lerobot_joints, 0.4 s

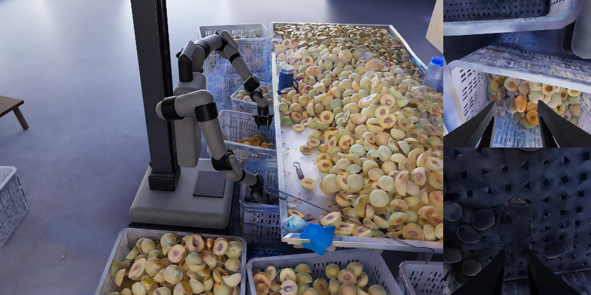R joints -20 12 -66 -55 -18 38 -30, 399 -89 62, 6 0 -100, 99 -10 6, 22. L joints -76 69 -92 -127 9 45 -43, 375 206 425, 10 0 -100, -100 0 -10, 41. Torso joints 136. Base. Camera 347 -1501 1461, -9 82 -56, 99 11 0
{"right_j1.pos": -19.8, "right_j2.pos": 12.3, "right_j3.pos": -66.5, "right_j4.pos": -55.4, "right_j5.pos": -18.2, "right_j6.pos": 37.8, "right_j7.pos": -29.5, "right_grip.pos": 25, "left_j1.pos": -75.8, "left_j2.pos": 69.3, "left_j3.pos": -92.0, "left_j4.pos": -126.9, "left_j5.pos": 9.2, "left_j6.pos": 44.9, "left_j7.pos": -43.1, "left_grip.pos": 46, "t1.pos": 135.8, "forward.pos": 0.0, "left.pos": 0.0, "turn_left.pos": 0.0}

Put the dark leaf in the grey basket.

{"right_j1.pos": -18.8, "right_j2.pos": 10.3, "right_j3.pos": -64.9, "right_j4.pos": -51.8, "right_j5.pos": -19.9, "right_j6.pos": 36.0, "right_j7.pos": -29.5, "right_grip.pos": 21, "left_j1.pos": -75.8, "left_j2.pos": 69.3, "left_j3.pos": -92.0, "left_j4.pos": -126.9, "left_j5.pos": 9.2, "left_j6.pos": 44.9, "left_j7.pos": -43.1, "left_grip.pos": 48, "t1.pos": 135.8, "forward.pos": -0.2, "left.pos": 0.0, "turn_left.pos": 0.0}
